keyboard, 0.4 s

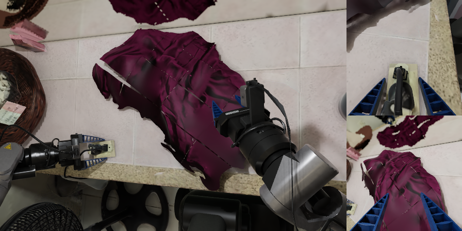R -109 696 94, -51 60 61, 85 47 25, 59. L -576 848 -33, 73 68 12, 15 1 -99, 61. Camera 866, -34 94 9, 94 34 0

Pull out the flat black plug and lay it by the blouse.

R> x1 L> a8 f2 s4 e1 l4 z12
